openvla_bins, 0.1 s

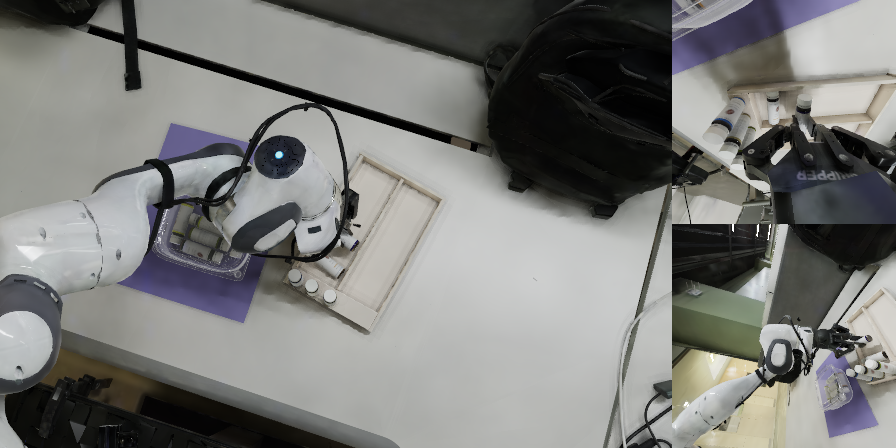R 11 22 1296, 25 34 91, 59 -80 14, 22. Camera 1334, -1 -19 -98

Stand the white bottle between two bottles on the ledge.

128 128 128 128 128 128 0
